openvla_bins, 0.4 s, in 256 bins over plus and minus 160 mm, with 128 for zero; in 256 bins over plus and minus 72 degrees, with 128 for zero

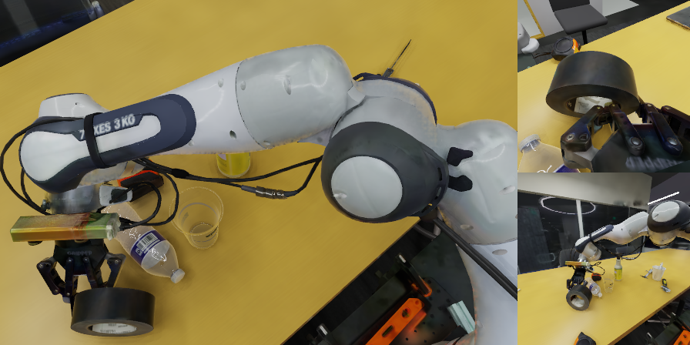R -285 226 761, 4 99 14, -100 4 -3, 32. Camera 829, 0 -51 -86

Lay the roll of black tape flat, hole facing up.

128 115 107 149 137 125 1
